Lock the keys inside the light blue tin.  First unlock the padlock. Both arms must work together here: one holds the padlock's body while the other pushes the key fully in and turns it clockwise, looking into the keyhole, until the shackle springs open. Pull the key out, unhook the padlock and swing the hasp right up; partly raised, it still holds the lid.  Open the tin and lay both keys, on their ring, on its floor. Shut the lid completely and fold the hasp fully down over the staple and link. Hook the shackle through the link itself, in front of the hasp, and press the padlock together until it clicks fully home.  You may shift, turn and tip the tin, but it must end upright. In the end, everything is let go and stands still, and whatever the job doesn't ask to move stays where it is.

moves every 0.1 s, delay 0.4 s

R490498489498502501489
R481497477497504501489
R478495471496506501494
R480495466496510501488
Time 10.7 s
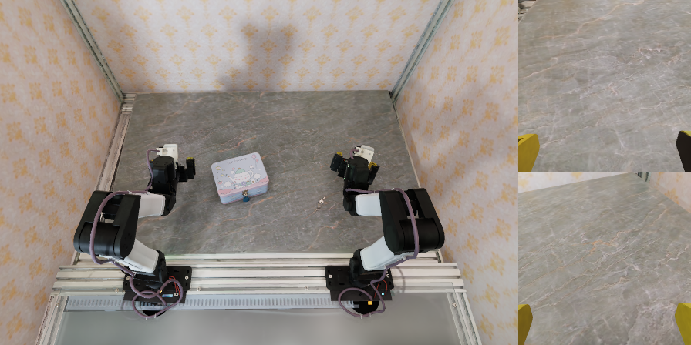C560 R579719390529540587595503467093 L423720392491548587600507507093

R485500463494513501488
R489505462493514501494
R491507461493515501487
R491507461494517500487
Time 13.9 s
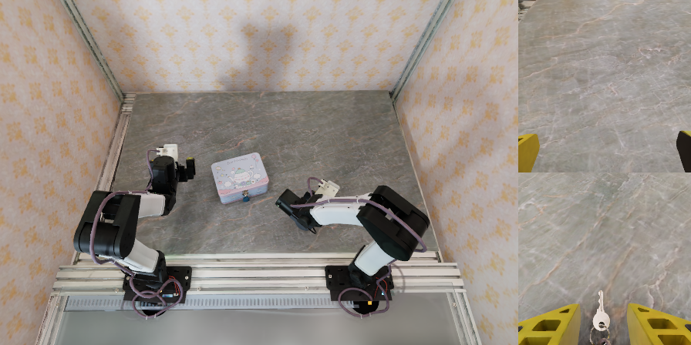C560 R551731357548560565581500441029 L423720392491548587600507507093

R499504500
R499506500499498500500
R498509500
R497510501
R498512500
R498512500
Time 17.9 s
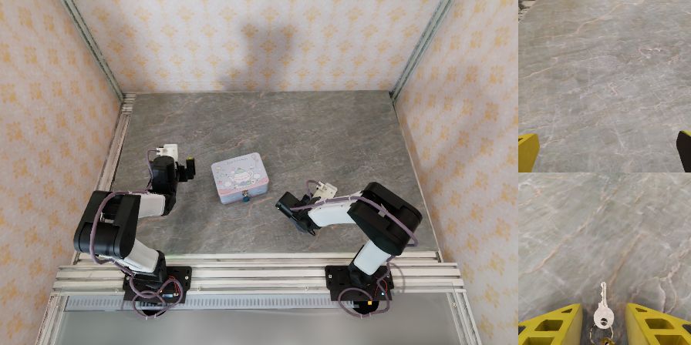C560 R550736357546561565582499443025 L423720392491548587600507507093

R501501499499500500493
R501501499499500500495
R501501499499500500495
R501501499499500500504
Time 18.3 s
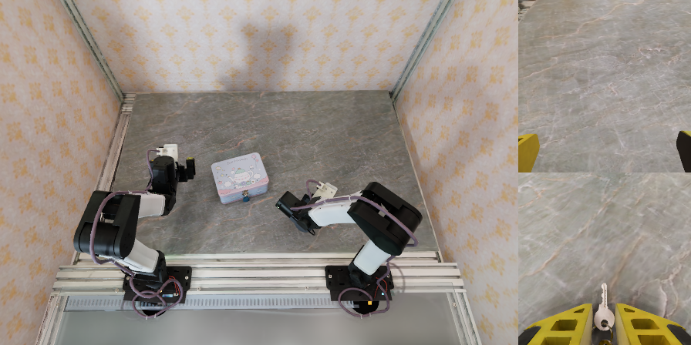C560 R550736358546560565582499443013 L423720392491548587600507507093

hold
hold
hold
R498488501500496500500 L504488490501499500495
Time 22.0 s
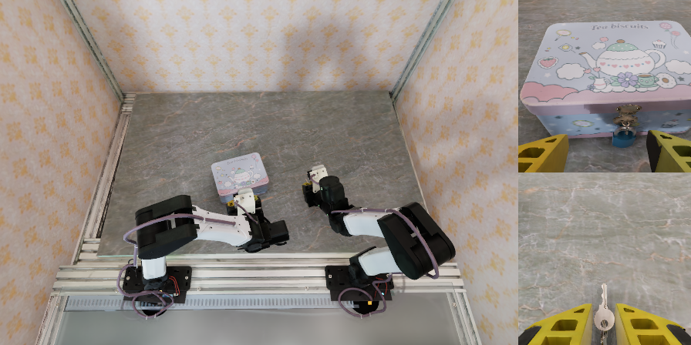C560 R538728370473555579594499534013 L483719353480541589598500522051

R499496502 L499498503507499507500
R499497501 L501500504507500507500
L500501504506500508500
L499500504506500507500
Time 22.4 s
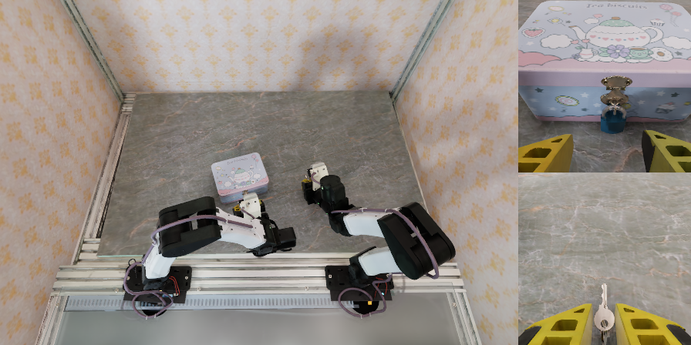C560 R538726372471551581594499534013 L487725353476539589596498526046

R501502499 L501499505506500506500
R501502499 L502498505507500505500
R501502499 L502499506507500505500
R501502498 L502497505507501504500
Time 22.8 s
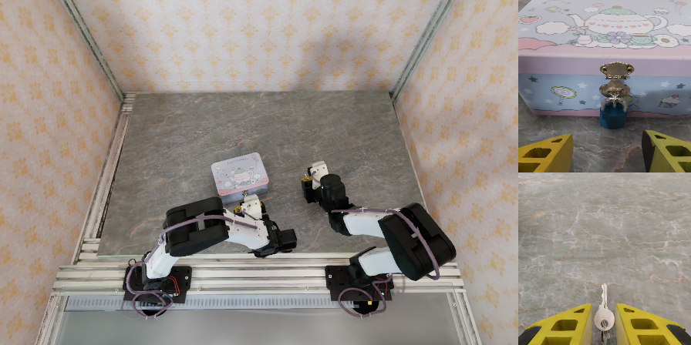C560 R537724373471550582594499534013 L487728353475538589596499527046

R501502498 L502494505506501504500
R500503498 L502492505506501504500
R501504498 L500491504506501505500
R501504498 L500491504506501505500
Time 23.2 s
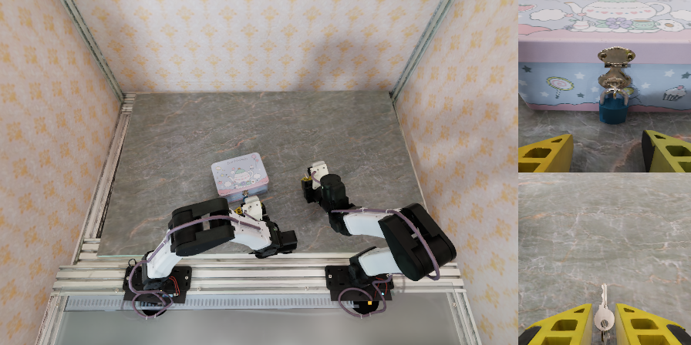C560 R537724373471549582594500534013 L487731353474537589596500528046

R501504499 L500491504506501505500
R501503499 L500493503505501505500
R500502499 L499495502503501505500
R500502499 L498496501502500504500
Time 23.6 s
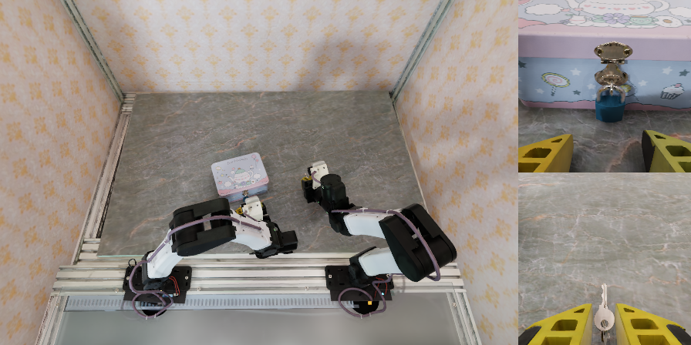C560 R537724373471549582594500534013 L488731353475537590596499528046

L497497500500500504500
L497499500500500503500
L497500499
L498501499
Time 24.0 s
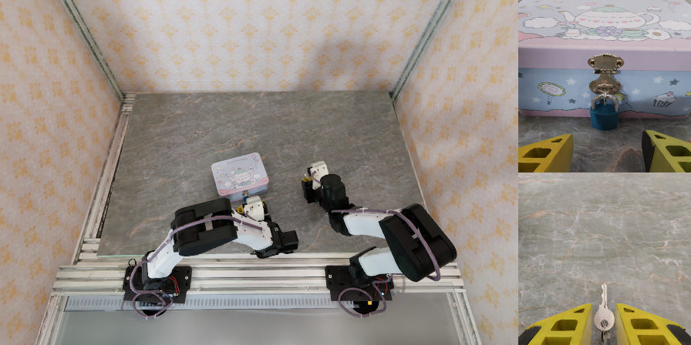C560 R537725372471550582594499534013 L488730354475532591596499527046

L498502499
L499502500
hold
hold
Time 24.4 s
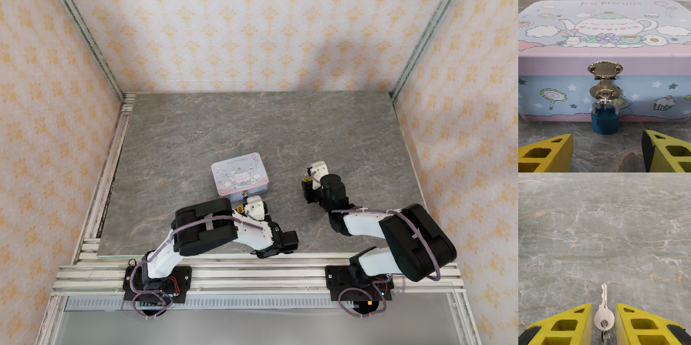C560 R537725372471550581594499534013 L488729354474530592596501527046

L498504504499500500494
L497506508499500500494
L497508511
L496507510
L498505510
L500504509500500497500
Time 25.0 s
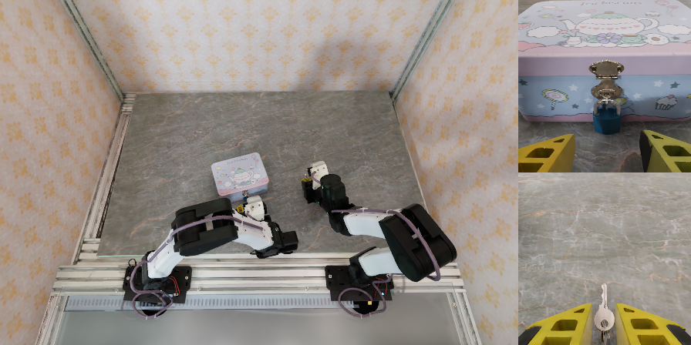C560 R537725372471550581594499534013 L488729354474531592596502527042

L500502508501500497500
L500502509501500497500
L498502509501501497500
L498502508501501497500
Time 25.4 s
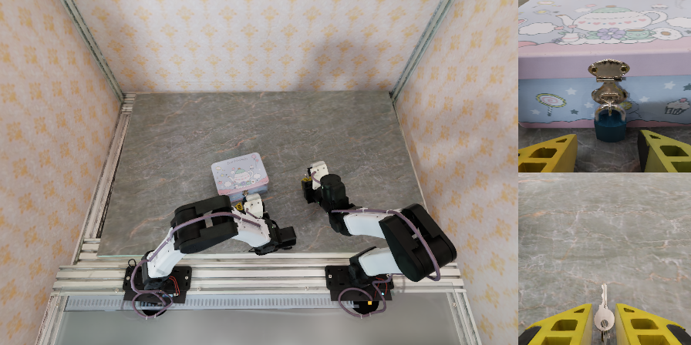C560 R537725372471550581594499534013 L487731357473531591596505527040

L500499507501500496500
L502498505500500496500
L501498503500500496500
L501498503500500496500
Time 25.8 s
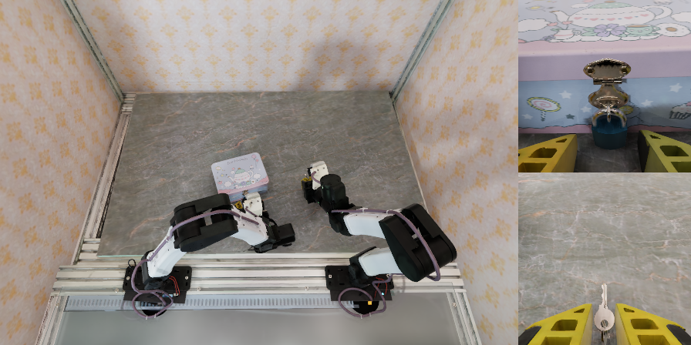C560 R537725372471550581594499534013 L486733359473531591596505527040

L501498503500500496500
L501498502499500496500
L501498501499500497500
L501498500
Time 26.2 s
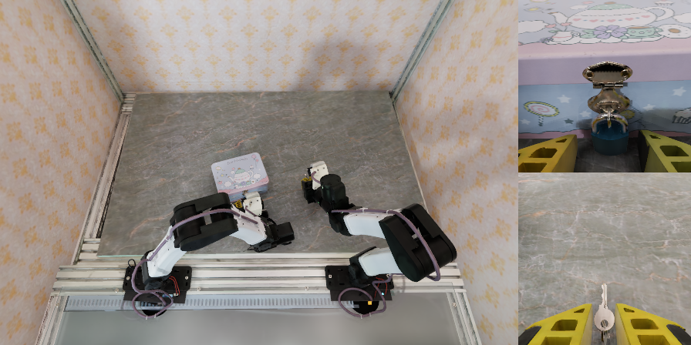C560 R537725372471550581594499534013 L486733360473530592596505527040

L501498500
L502498499
L502498500
L502499500
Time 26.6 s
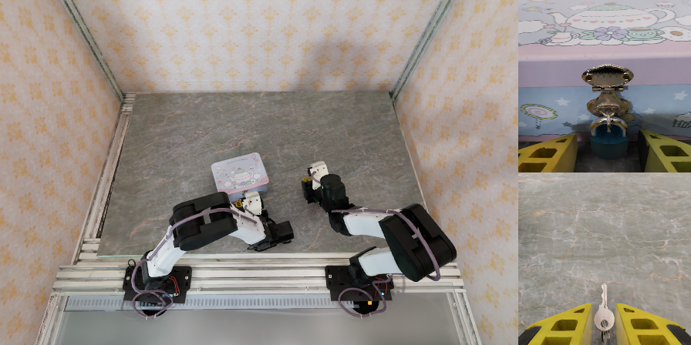C560 R537725372471550581594499534013 L486733360473530592596504527040

hold
hold
L501498501500500499492
L501496501500500499492
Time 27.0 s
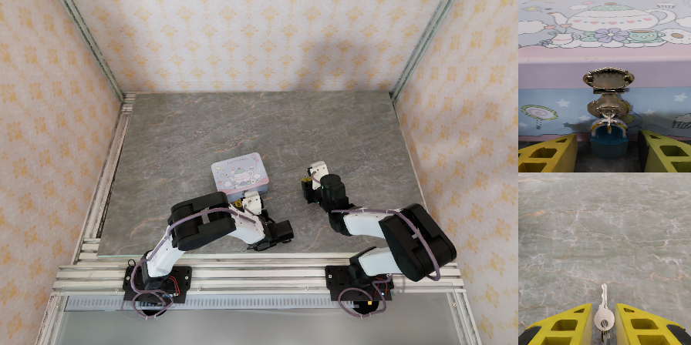C560 R537725372471550581594499534013 L486733360474531591596503527040

L501497501500500499492
L501498501
hold
hold
hold
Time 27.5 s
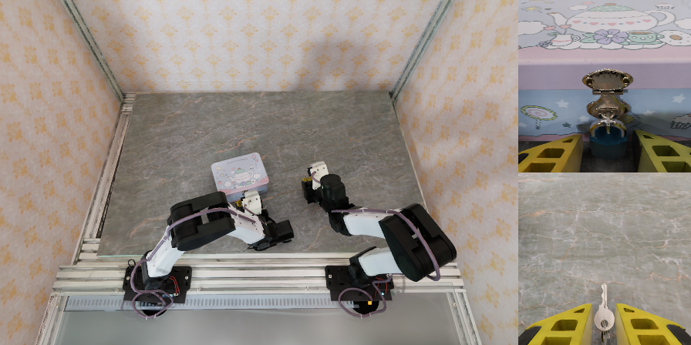C560 R537725372471550581594500534013 L486732360474531591596502527032

hold
hold
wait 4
L501500500501500500495
L500500500501500500495
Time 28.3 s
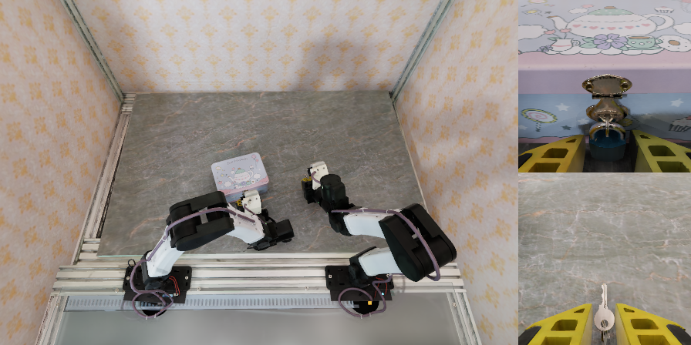C560 R537725372471550581594500534013 L486732360474531591596502527029

hold
hold
hold
hold
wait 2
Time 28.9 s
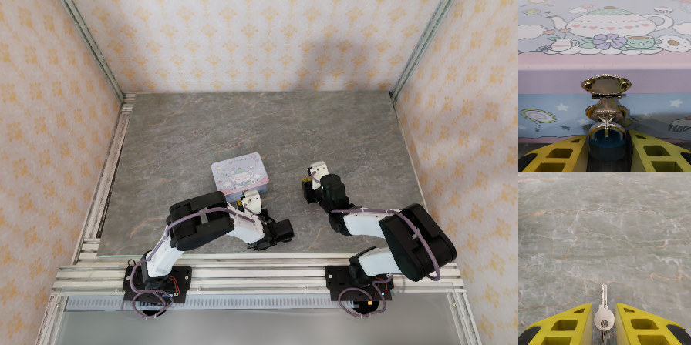C560 R537725372471550581594500534013 L486732360474531591596501527024

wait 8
L500500500500500501494
L500500500500500501494
L500500500500500501495
L500500500500500501505
hold
L500500500500500501490
hold
hold
hold
hold
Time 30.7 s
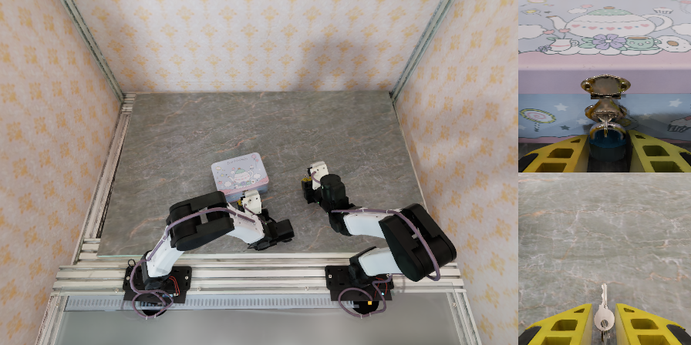C560 R537725372471550581594500534013 L486732360474531591596501527023

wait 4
L498499504
L496499509
L493499520
L489499531
L487499534
L491500531498502496490
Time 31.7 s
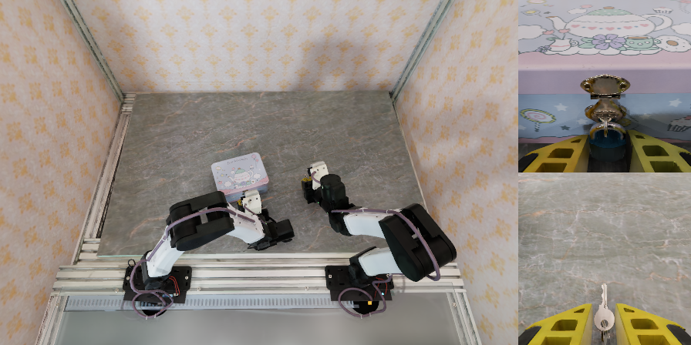C560 R537725372471550581594500534013 L486732361474531591596502526023

L498500526497504495490
L504500516497505494490
L506500514496506493490
L505500512497505493490
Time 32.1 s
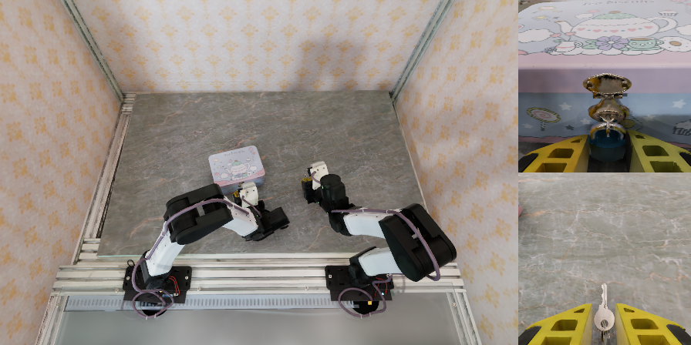C560 R537725372471550581594500534013 L481731369469527591595506530023

L504500513497505493490
L503500512498504493490
L503501511498504493490
L503501510498504493490
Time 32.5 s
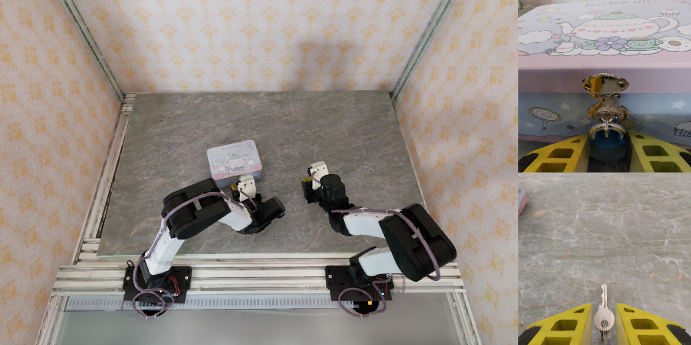C560 R537725372471550581594500534013 L480731375469527591595508530023

L502501510499504493490
L503501509499504493490
L504502506499505493490
L505502503499505493490
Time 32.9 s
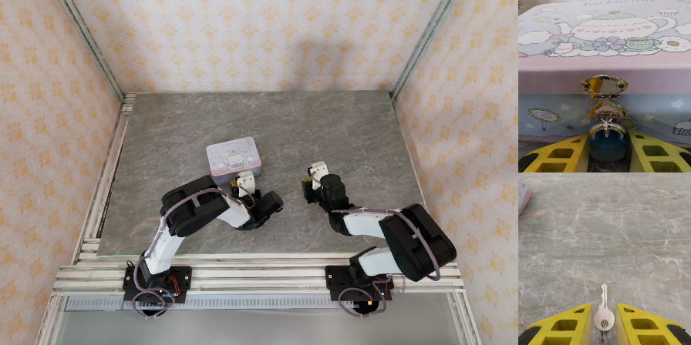C560 R537725372471550581594500534013 L479731378469528591595508530023

L505503502499505493490
L505502502499504493490
L505502502499504493490
L505501502499503494490
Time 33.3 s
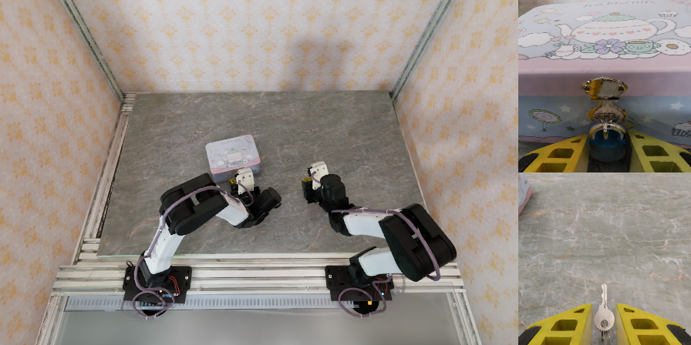C560 R537725372471550581594500534013 L479731380469529591595508530023

L505500501499503495490
L504500501499503496490
L504500500498502497490
L503500500498502498490
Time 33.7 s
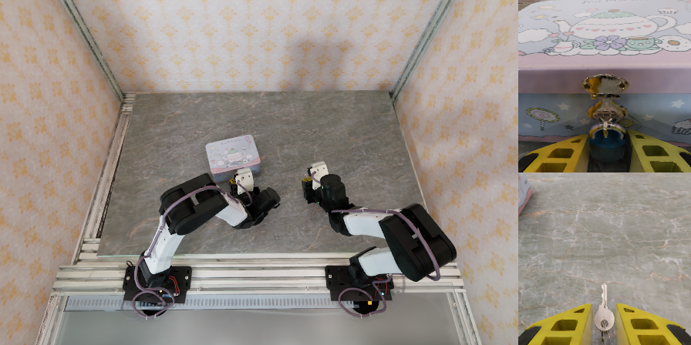C560 R537725372471550581594500534013 L479731380471529591596506529023

L503500500
hold
hold
hold
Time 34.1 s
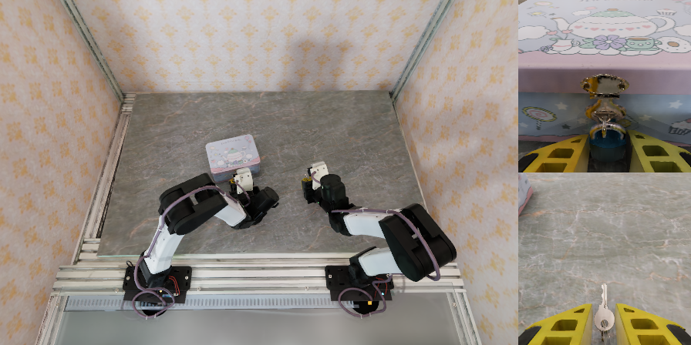C560 R537725372471550581594500534013 L479732381473530591596503527023

hold
hold
hold
L498500498498501500490
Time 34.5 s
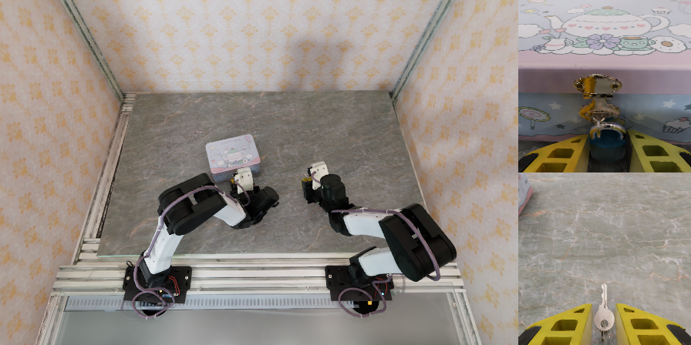C560 R537725372471550581594500534013 L480732381475531592597501526023

L496500497496502499490
L496500496490502498490
L495501496485501497490
L495501496481500495490
L498501497480499494490
L499501496478499494490
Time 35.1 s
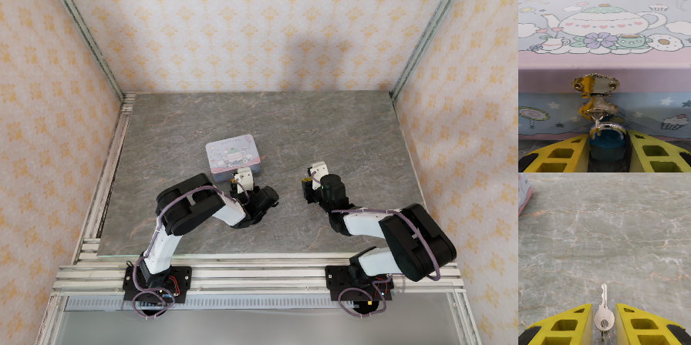C560 R537725372471550581594500534013 L480732380477535591597502524023

L500501495478499494490
L500500496484499496490
L499500497491499498490
L500499498496499500490
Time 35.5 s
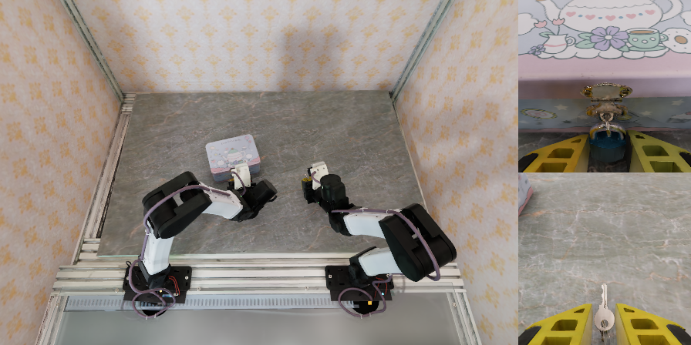C560 R537725372471550581594500534013 L479732379480552583597502523023

hold
hold
hold
L500499502
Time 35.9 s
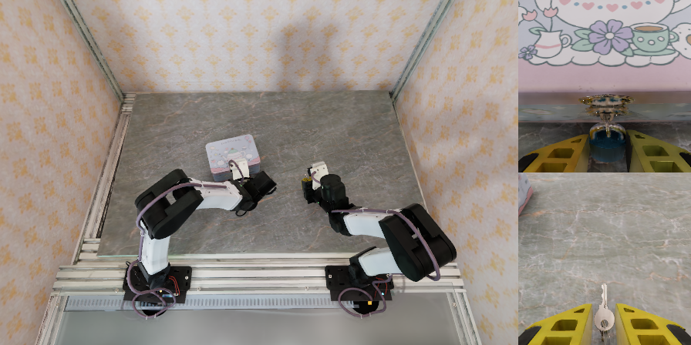C560 R537725372471550581594500534013 L479732378482565574597501523023

L500498502
L501498502
L501498502
L501498503
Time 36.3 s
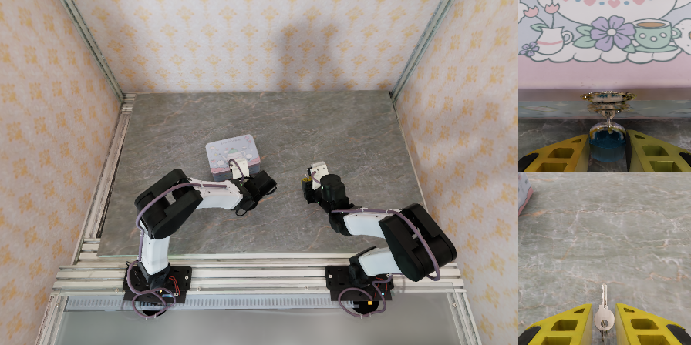C560 R537725372471550581594500534013 L479732378482567572597502523023

L501499503
L501499503
L501499503
L500499502
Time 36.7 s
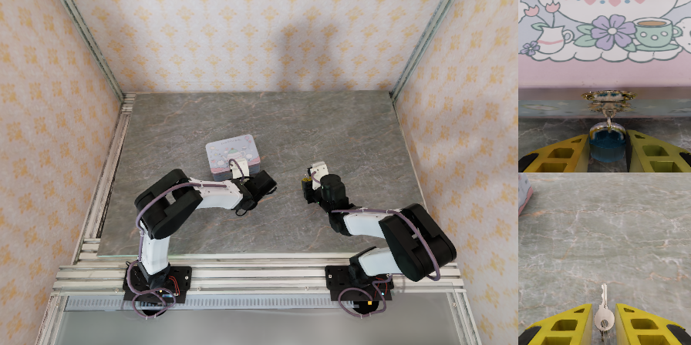C560 R537725372471550581594500534013 L479732378481567572597502523023

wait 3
L500499500494499498490
L501499499486499496490
L501499497479500494490
L501501493475501493490
L500504487472501494490
L501503484471502493490
L501505482470502493490
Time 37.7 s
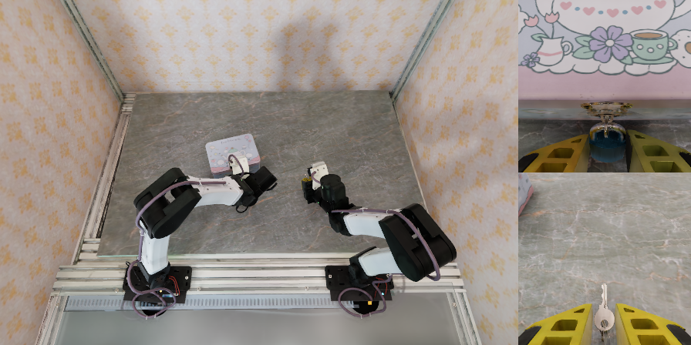C560 R537725372471550581594500534013 L480731379482571568597501525023

L500508480469502494490
R487501494501500500500 L500510480469503495490
R473502488502501500500 L500510479469504495490
R474502488 L500510479474504497490
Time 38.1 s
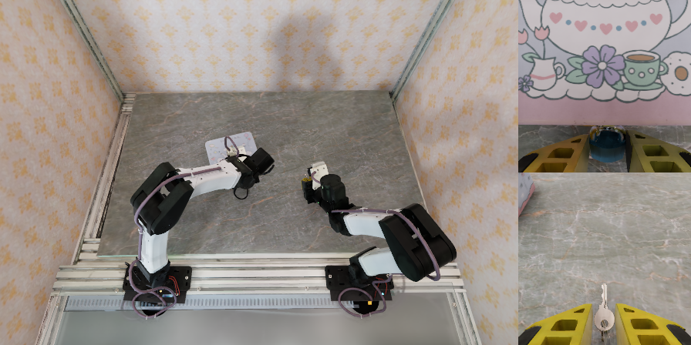C560 R537725372471550581594500534013 L481728381489585552597497526023

R476501489502505501500 L500508479475504496490
R478499492504508501500 L501507479474505496490
R480498494504507501500 L502506481477505496490
R477496495505508501500 L501506481477504496490
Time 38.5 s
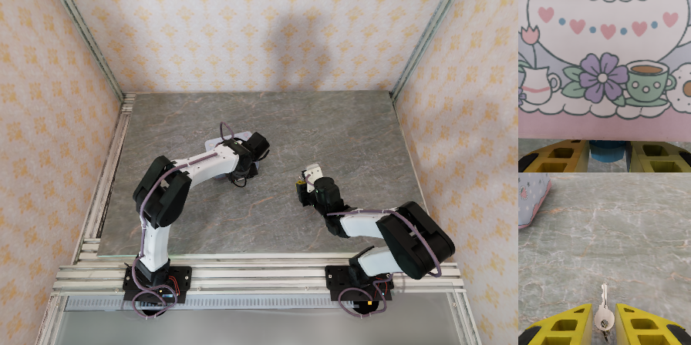C560 R530726369467550580592500539013 L481728380495595530596497528023

R473491498506509503500 L500506479477504496490
R474489500507508503500 L501506480479504496490
R471489500507508504500 L501507480484504498490
R471491500507509503500 L500507480488504499490
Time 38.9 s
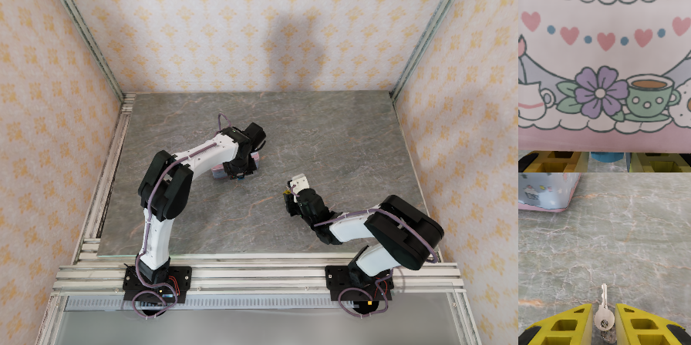C560 R521729363467551579592499540013 L481727380499599514596497528023

R473492500506508503500 L501507482490503499490
R471492499507508503500 L501507483491503499490
R470493500507509503500 L501507484491503500490
R473494500506508503500 L500507486492502500490
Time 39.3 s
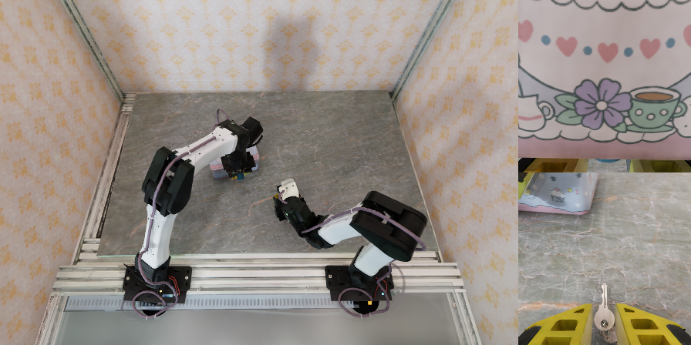C560 R512730359468549581593498538013 L481727379502600504596497528023

R472495501507508503500 L500506490494502500490
R476496503507509502500 L501503494497501500490
R475497503507508502500 L501500497
R483495503506507502500
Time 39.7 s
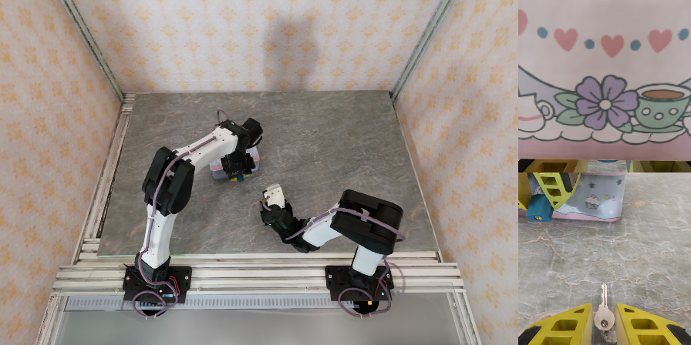C560 R500730357468545583593498537013 L481728376502600499596498526023

R488494508506507502500
R490496510505506501500
R488497511505505501500
R489497510505505500500
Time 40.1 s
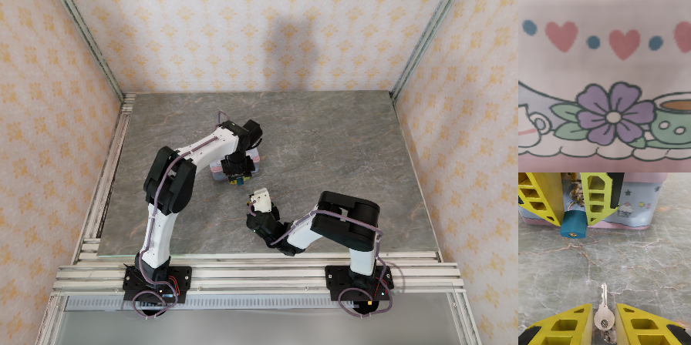C560 R491731356469541586594498534013 L481729375502600495597499525023

R491496509505505500500
R492496509505504499500
R493496508505504499500
R492497508504504499500
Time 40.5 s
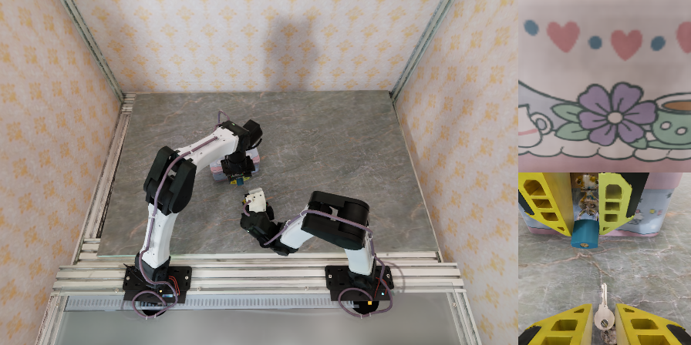C560 R487732357471538588595500532013 L480729374502600495597499525023

R494497507504504498500
R496497506504503498500
R500497505503503497500
R500498504503503497500
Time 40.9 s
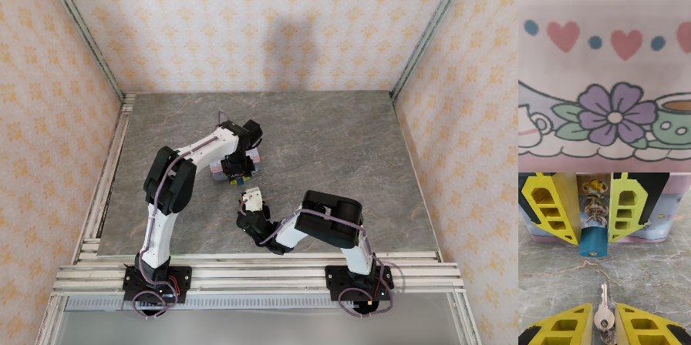C560 R485732359471536589595501530013 L480729374502600495597499525023

R501498504503503497500
R501497504503503497500
R501498503502502497500
R501499502502502498500
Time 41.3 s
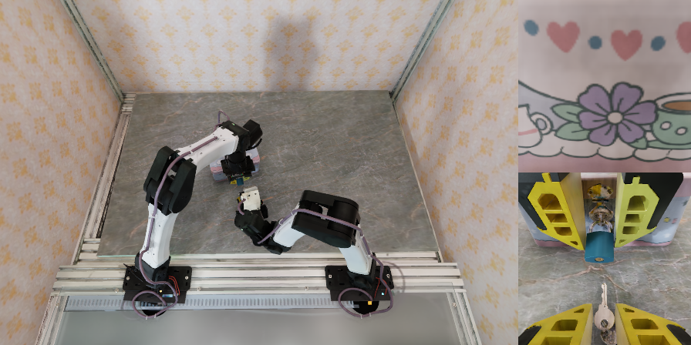C560 R483732360471535589595502530013 L480729374502600495597499525023

hold
R501502499
hold
hold
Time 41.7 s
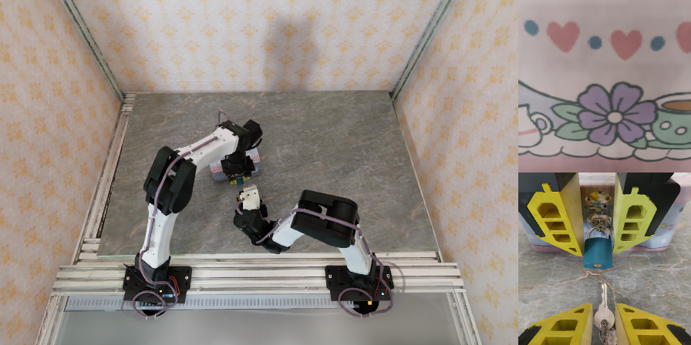C560 R483731361474533591596500528013 L481729374502600495597499525023

hold
hold
hold
hold
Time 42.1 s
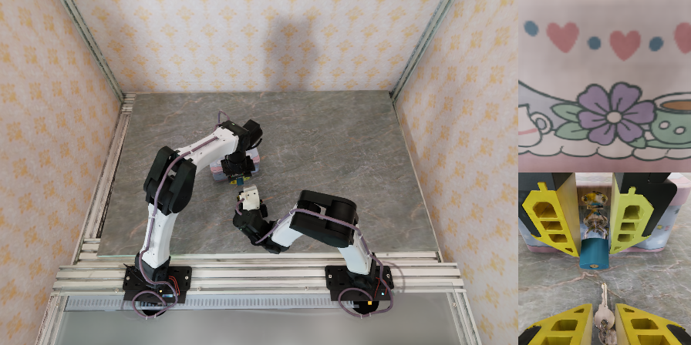C560 R484731361475532591596498527013 L481729374502600495597499525023

R498500502
R496499504
R495499505
R496501506
R499504504498499497500
R501506503498499497500
R502506501498499497500
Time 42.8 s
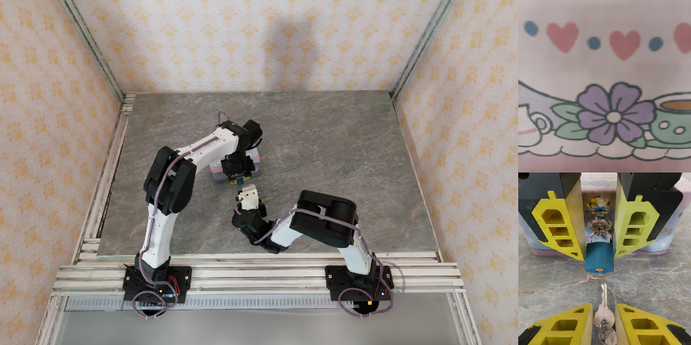C560 R482730361475531591596500527013 L481729374502600495597499525023

R502506501498499498500
R502505502498499498500
R501505502498499498500
R501505502
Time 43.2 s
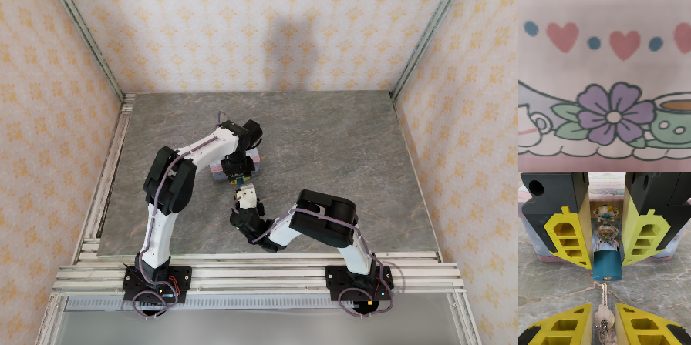C560 R481729362474531592596500527013 L481729374502600495597499525023

R501504501
R500502501
R499501500
hold
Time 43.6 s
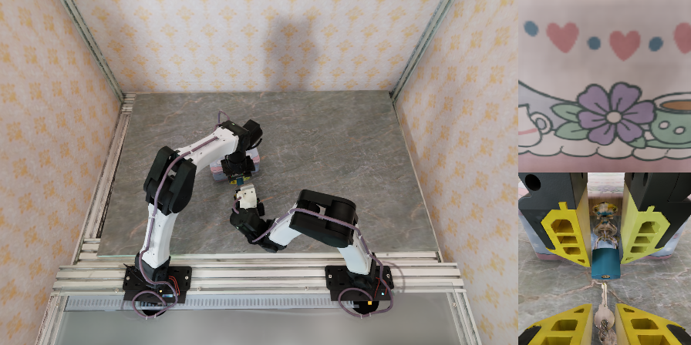C560 R481730362475532591596499527013 L481729374502600495597499525023

hold
hold
hold
hold
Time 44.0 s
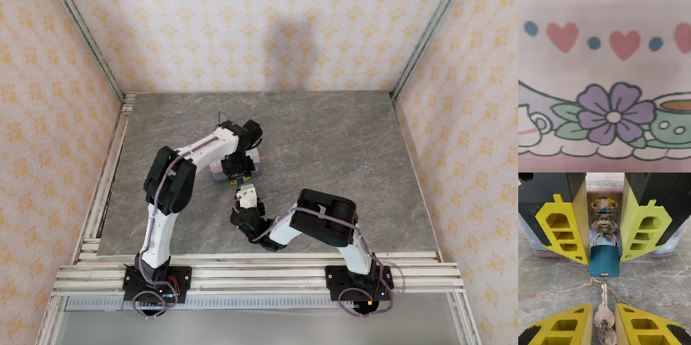C560 R481731362474533591596498528013 L481729374502600495597499525023

R500499501
R500499502
R500498503
R500498504
R499498503
R499499502
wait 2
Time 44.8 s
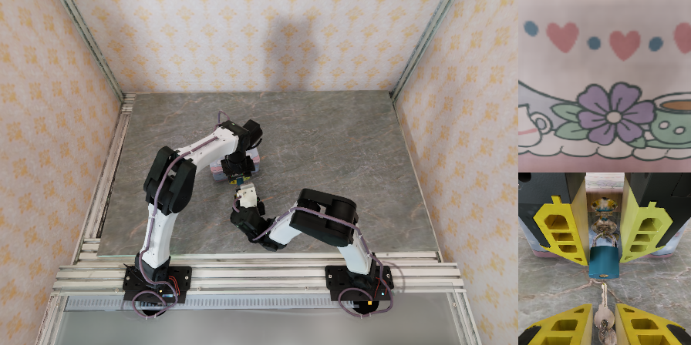C560 R482730363474533591596498528013 L481729374502600495597499525023

hold
R499500501
R499499503
R499499504
R499500504
R499501502
hold
